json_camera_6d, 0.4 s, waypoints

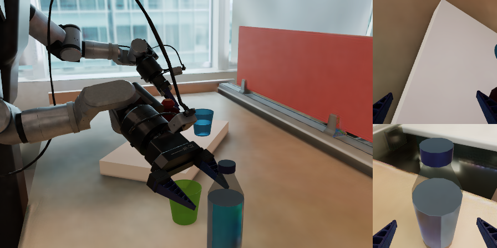R 43 132 670, 69 55 -48, -68 23 -70, 97. L -34 -71 1440, 65 76 -9, -2 -11 -99, 103. Camera 467, -1 -95 -31
{"right": {"position": [0.043, 0.132, 0.670], "rotation": [0.269, -0.804, -0.530, -0.676, 0.234, -0.698], "gripper": 0.097}, "left": {"position": [-0.034, -0.071, 1.440], "rotation": [0.763, -0.644, 0.056, -0.018, -0.107, -0.994], "gripper": 0.103}}

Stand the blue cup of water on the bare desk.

{"right": {"position": [0.029, 0.101, 0.675], "rotation": [0.271, -0.805, -0.528, -0.670, 0.236, -0.704], "gripper": 0.103}, "left": {"position": [-0.034, -0.071, 1.441], "rotation": [0.763, -0.644, 0.056, -0.017, -0.107, -0.994], "gripper": 0.103}}
